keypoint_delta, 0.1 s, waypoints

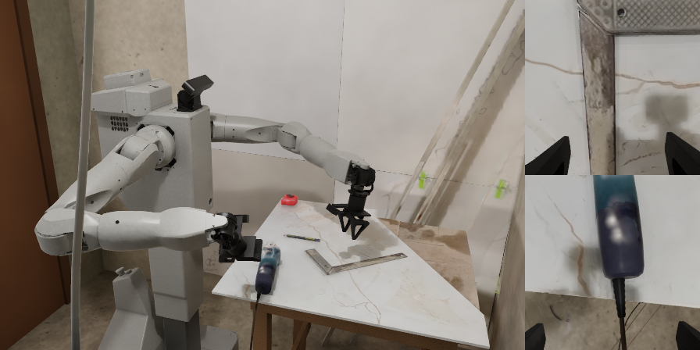R -49 717 1235, 25 77 58, 96 -14 -23, 80. L 307 756 1480, -16 99 -5, -36 -1 93, 59. Base. Camera 893, 0 34 94, 100 0 0

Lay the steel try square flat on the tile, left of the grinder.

R500499500496502501505500498 L501500498498500504502500496 B500500500
